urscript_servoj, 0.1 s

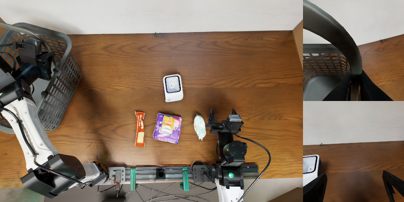R joints -3 0 1 -6 1 0, 242 -261 184, 99 -7 -10, -7 -100 2, 81. L joints 33 90 89 -36 46 29, 416 380 352, 86 -29 -42, -32 -95 -1, 13. Camera 39 30 944, 32 0 -95, -2 -100 0
servoj([-0.0448, 0.0044, 0.0135, -0.1037, 0.0233, 0.0074]) # right
rq_move(42) # right
servoj([0.5791, 1.5717, 1.5582, -0.6309, 0.8023, 0.5132]) # left
rq_move(221) # left

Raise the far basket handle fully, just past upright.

rq_move(43) # right
servoj([0.6602, 1.4439, 1.2684, -0.2510, 0.9983, 0.3470]) # left
rq_move(254) # left
